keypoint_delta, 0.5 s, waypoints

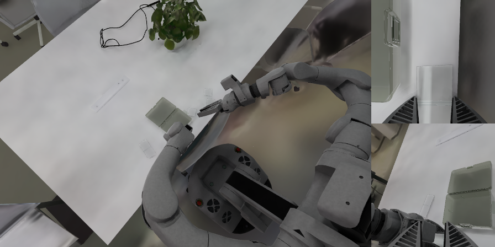R 78 828 305, -78 61 -14, 36 62 70, 30. L -33 1073 182, 1 100 0, 79 -1 -61, 46. Camera 1093, 0 96 29, 100 0 0

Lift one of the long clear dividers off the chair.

R500500500502502503498497497 L488433502497501511515498517
